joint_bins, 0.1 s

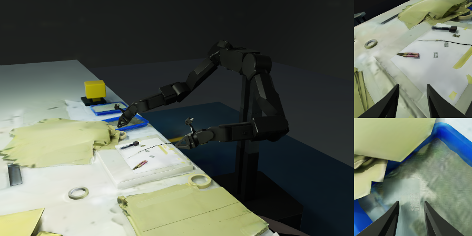R joints -45 14 28 -39 -37 -33 36, 645 -346 32, 57 -31 -76, -47 -88 0, 36. L joints 10 -46 -12 87 33 -30 -18, 485 314 149, 77 -48 -42, -60 -78 -20, 40. Camera 1006 1677 819, -33 -88 -34, -94 35 0

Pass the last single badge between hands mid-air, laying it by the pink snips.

128 128 128 129 128 128 127 95 128 128 128 128 128 128 128 105
